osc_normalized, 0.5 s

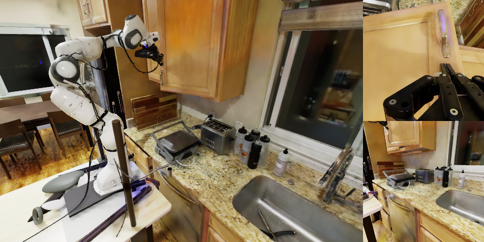R 466 206 934, 62 14 -77, -21 98 1, 0. Camera -226 -831 1089, 58 69 -44, 76 -65 0

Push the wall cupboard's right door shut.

[0.418, 0.146, 0.000, -0.008, 0.002, -0.137, 1.00]
